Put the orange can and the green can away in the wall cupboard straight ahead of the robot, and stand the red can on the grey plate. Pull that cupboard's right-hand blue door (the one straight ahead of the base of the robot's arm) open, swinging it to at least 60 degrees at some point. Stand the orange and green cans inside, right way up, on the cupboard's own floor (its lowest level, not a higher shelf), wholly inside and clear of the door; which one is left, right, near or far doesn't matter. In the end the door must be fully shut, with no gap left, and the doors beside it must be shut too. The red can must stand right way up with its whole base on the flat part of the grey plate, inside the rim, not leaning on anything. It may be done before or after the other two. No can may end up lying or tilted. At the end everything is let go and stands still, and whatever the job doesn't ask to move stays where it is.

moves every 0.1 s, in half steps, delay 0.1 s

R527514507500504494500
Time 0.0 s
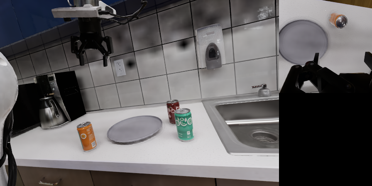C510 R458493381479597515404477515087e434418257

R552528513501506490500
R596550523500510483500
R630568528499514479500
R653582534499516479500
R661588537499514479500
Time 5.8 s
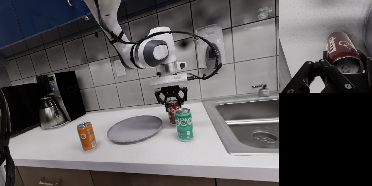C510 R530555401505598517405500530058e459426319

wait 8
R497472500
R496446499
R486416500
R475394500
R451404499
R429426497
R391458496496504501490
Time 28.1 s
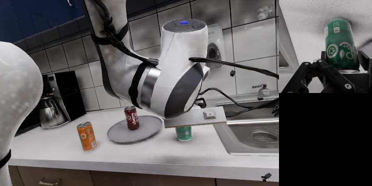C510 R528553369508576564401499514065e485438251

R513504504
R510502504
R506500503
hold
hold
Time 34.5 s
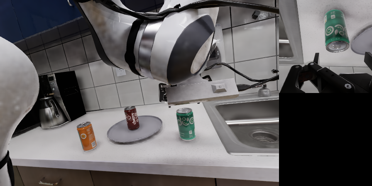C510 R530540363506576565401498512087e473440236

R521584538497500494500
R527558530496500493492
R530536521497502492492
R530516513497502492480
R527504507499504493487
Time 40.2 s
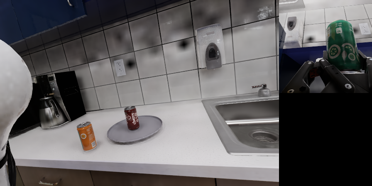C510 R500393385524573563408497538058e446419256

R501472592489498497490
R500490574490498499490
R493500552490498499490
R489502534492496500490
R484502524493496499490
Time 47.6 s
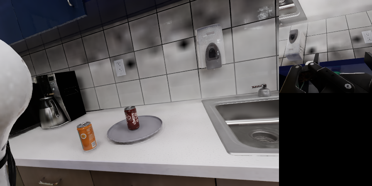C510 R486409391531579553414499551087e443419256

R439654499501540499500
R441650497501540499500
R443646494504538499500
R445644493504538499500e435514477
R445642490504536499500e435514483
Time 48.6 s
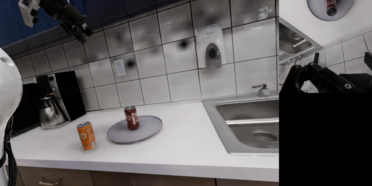C510 R459466388548581533442502581087e428423246

R442632479507520496500
R441630477508518494500
R439630476508516494500
R435630477508514494500
R432632477508514497500
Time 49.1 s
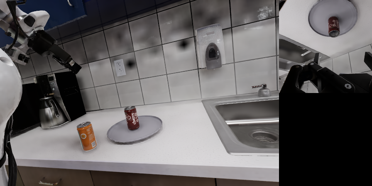C510 R444496381556579527453502588087e423424246

R432636483507512499500
R432640486506512500500e459484558
R446632494503510503500e460478574
R459622504501508504500
R476596513501506507500
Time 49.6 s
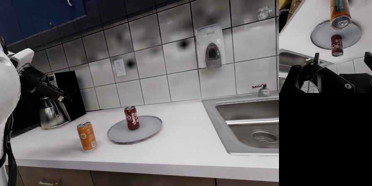C510 R433522374561575527458501591087e418423251

R484574518501504507500
R489544523501504507500
R490522524500502506500
R490506524
R489500525
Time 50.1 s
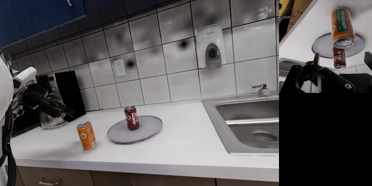C510 R432534373561575525460501592087e415421259

R489496525
R489496525
R490496521
R493498516
R494500508
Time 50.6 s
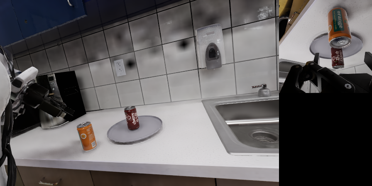C510 R431533376560576526460500592087e414421260

R497502503
hold
hold
hold
hold
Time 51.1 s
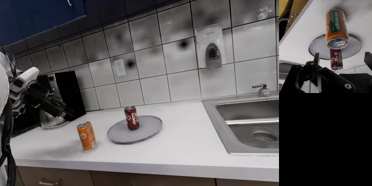C510 R430534377559577525460500592087e414420262

hold
hold
hold
hold
hold
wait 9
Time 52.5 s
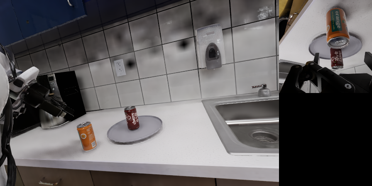C510 R431534377560576526460500592087e414420262

hold
R508522503
R521542510
R534574514
R541600518
R537606517497504506500
R524604516496506510500
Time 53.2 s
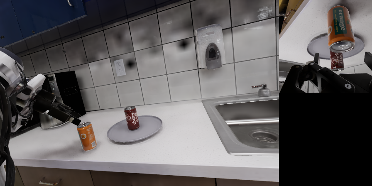C510 R436541378562573528458500591087e412419268

R510582516496506510492
R499560516497506511492
R490536518499504510480
R487520516500504508487
R489510514501502507488
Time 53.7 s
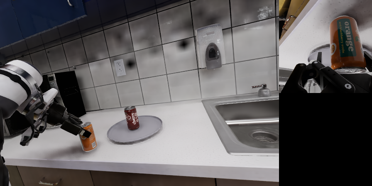C510 R440553378561575526459502591072e414417284

R490506513503502506500
R493504513
R493504513
R494504511
R496504507
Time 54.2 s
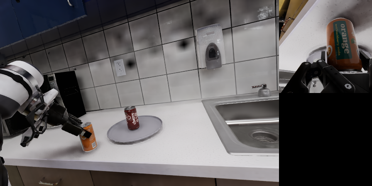C510 R439554379560575526460500592065e415417286

R497504503
hold
R499500499500500500490
R500498500499500499490
R500498500499500499460
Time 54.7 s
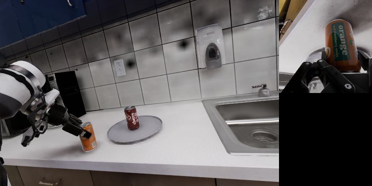C510 R439554380559577526461499592061e416417288

R501498499499500499460
R501498499499500499460
R501498499499500499460
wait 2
R501470499
R501442499
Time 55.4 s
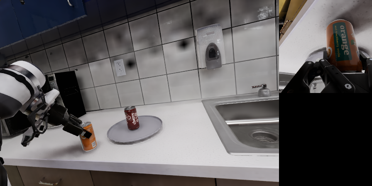C510 R439554380559577526461499592058e416417286

R503394500
R507350501503498494490
R510320504507494493490
R514304506507492493490
R521300510507490496490
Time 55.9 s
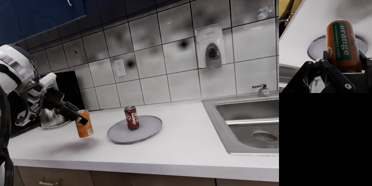C510 R439538381558578523462501592058e415418271

R528304511506488497490
R535314516501486499490
R540320520500484500490
R540326523499482501490
R538328524497480503490
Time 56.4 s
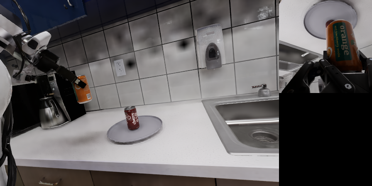C510 R445504386559575530455500589058e417423251

R535330524497478503490
R534330523496478504490
R531330520496474504490
R530328518496472504490
R528328517496468504490
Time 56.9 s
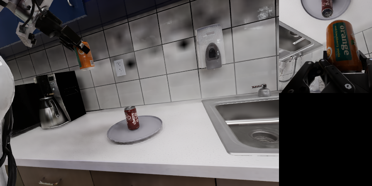C510 R453473391555575537444500583058e420424247

R528328514497466506490
R525328511497462506490e535492501
R527330510496460504490e537490508
R525330508496456504490
R524328510496454504490
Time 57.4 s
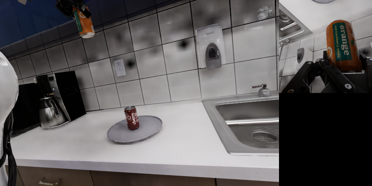C510 R460442394547575547428500570058e426424246

R523328514496452504490
R524328518496452504490
R525328520496450504490
R525328523496450504490
R528336537496452504490
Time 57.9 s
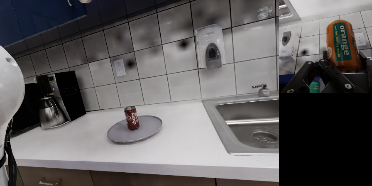C510 R466412393532575558412501548058e434421251

R530344550497456503490
R534376585496464501490
R537404613497470500490
R540442647497480500490
R544468671497486500490
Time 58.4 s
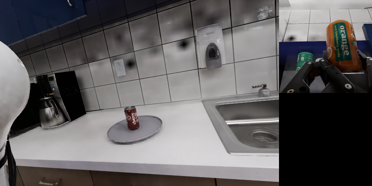C510 R472389401518576562404500529058e441416268

R541484668499492499490
R538488657499494499490
R531486633
R525482610
R521488578
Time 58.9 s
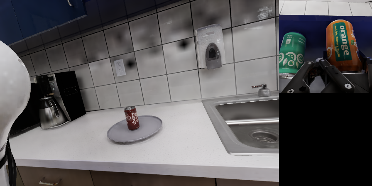C510 R479391427515578561403499525058e443415296

R517494554504496496490
R510500530
R506500514504496499490
R504496507507496499490
R506500506507496499490
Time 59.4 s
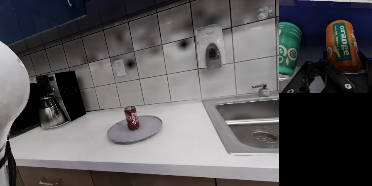C510 R481393435516578560403500525058e443417306

R504504504506496500490
R503510500
R501510499
R499510499
R499510499
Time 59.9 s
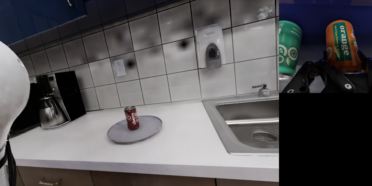C510 R482393436516577562403500525058e443417305

R499510499
R499510499
R499510499
R499510499
R499510499
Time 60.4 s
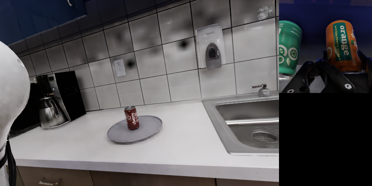C510 R482393436516576563403500525058e443417303

R500510500
R500510500
R500510500
R500510500
R500510500497500500514
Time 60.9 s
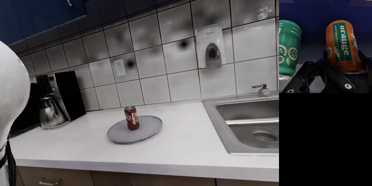C510 R482393436516576564403500524058e443416302

R500510500497500500507
R500510500497500500529
R500506500497500500524
R493492470500500500520
R484482439501502499510
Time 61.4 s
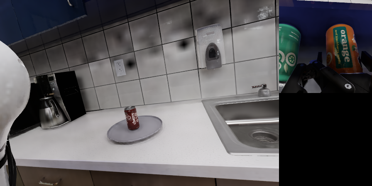C510 R482396436515577562403500523082e443416301

R473476391
R460476353
R453478340
R453486340
R460496370
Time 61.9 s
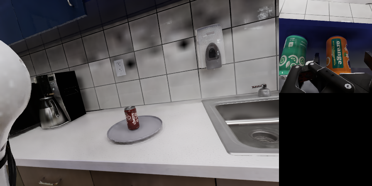C510 R478391418516576563402502522087e442414285

R470502402500506503500
R483506443500506503500
R492508475500508503500
R499506493499508501500
R500500500499508501500
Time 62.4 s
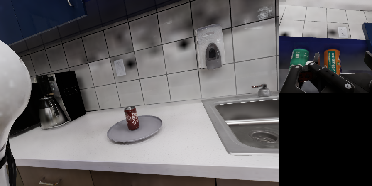C510 R473391403514576563402501520087e442415269

R500494503501508501500
R500490503501508501500
R500490503501508501500
R501490501
R501490501
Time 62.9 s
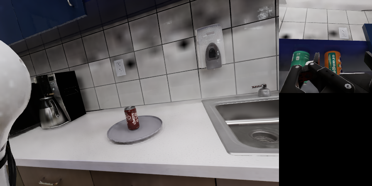C510 R473392403515577562403500523087e442415269

R503492503
R503496503
R503498503
hold
hold
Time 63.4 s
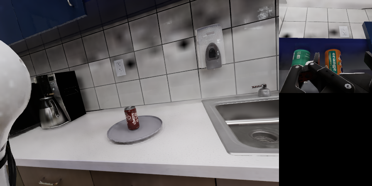C510 R473391403515576563403500524087e442415269

hold
hold
R503502497
hold
hold
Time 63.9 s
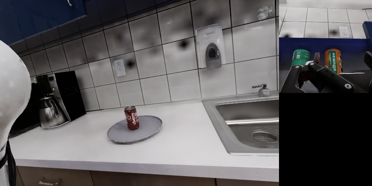C510 R473391404516576563403500524087e442415270

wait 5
R496498473501498499492
R492494446506498497492
R487490400508496497479
R482490360513496496486
R476492332516496496472
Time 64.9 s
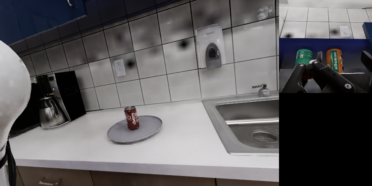C510 R473388397516575564403499525072e441417264

R470496318517494494483
R469504316517494494470
R470508320516494493478
R476512326516494493473
R482512332516494493483
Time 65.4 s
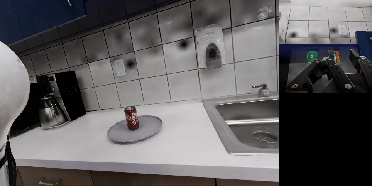C510 R470383369516568571403498523037e440426241

R494510333514492492475e480596390
R506510336514492492483e483594404
R521508340514490492484
R534508344514486494493
R551508353513482496491
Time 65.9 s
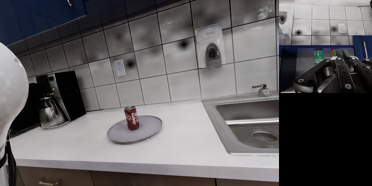C510 R470381333516560579402499521006e438442221

R565506359513480496500
R575500366510478496500
R582496373510476496500
R588492376510474496500
R593490378510474496500
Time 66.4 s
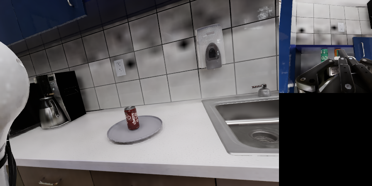C510 R483381304510554584401498513000e442453213

R596488384510474496500
R598486388510474496500
R600484419510472496500
R603482448508470494500
R612482504507464496500
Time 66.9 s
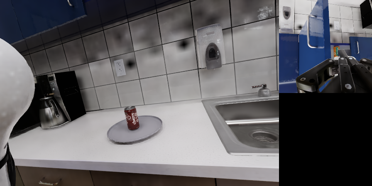C510 R498381282500548588400498501000e453456213

R617480552504460496500
R612480592503460494500
R603478612503460494500
R566478609503468494500
R534480596503474494500
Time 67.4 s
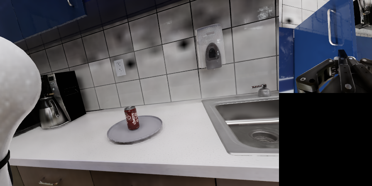C510 R519381288478544587403497477000e473451225

R493484575500484494500
R465488558500492494500
R443490551e465504470
R429490551504502496500e453514453
R407496562504508499500
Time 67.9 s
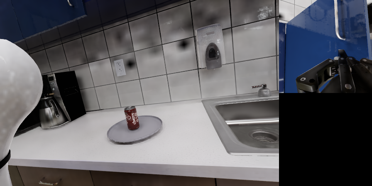C510 R517379300471545585405499468000e478448230

R390502574503512500500
R368508589503514503500
R353510605504514504500
R350512619506516506500
R353516627506516506500
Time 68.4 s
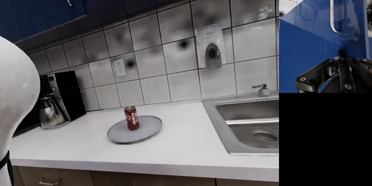C510 R499376311482546587402502479000e465450221

R363518634506518506500
R373518639506518506500
R385518643504518507500
R395516647504518507500
R408514654504518507500e431456518
